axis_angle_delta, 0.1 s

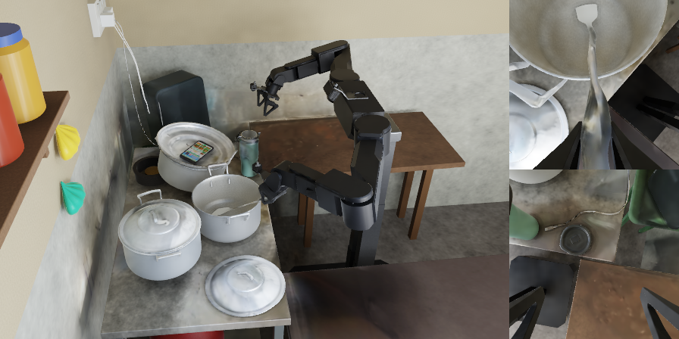R 295 -463 210, 41 8 -91, 18 -98 0, 100. L 352 223 208, 25 -34 -91, -74 -67 4, 28. Camera 525 1575 1268, -8 -82 -56, -100 9 0

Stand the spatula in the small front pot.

right position: 0.0 0.0 0.0; rotation: 0.34 0.49 -0.80 0.1; gripper: 10.0
left position: 0.1 0.1 0.0; gripper: 0.0
